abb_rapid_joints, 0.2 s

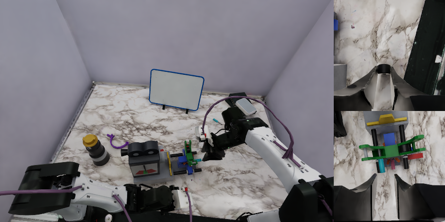R joints 15 86 68 -62 -45 -77, 247 -138 153, -8 71 -70, 99 12 1, 31. L joints -80 87 29 22 -8 2, 88 -42 39, 27 -76 -59, -96 -26 -11, 21. Camera -77 5 810, 63 4 -78, 9 -100 3
T_ROB_R: MoveAbsJ [15.4,86.4,68.3,-61.8,-44.9,-77.4], vmax, fine, tool0;
T_ROB_R: g_MoveTo 31.2;
T_ROB_L: MoveAbsJ [-80.4,87.1,28.7,22.0,-7.7,1.5], vmax, fine, tool0;
T_ROB_L: g_MoveTo 21.3;

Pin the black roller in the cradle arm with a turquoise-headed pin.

T_ROB_R: MoveAbsJ [15.2,90.8,71.2,-68.6,-50.1,-88.4], vmax, fine, tool0;
T_ROB_R: g_MoveTo 31.3;
T_ROB_L: MoveAbsJ [-82.1,91.8,27.9,36.4,-13.2,-3.7], vmax, fine, tool0;
T_ROB_L: g_MoveTo 9.4;
